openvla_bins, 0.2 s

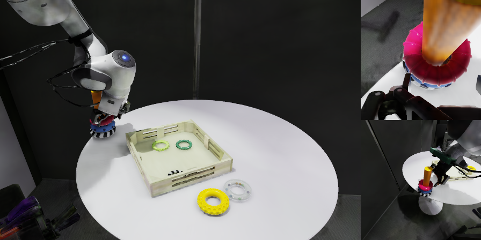R -288 5 953, -36 54 76, 74 -33 59, 88. Camera 522, 0 -88 -47

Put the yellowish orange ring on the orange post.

141 129 112 127 135 132 255
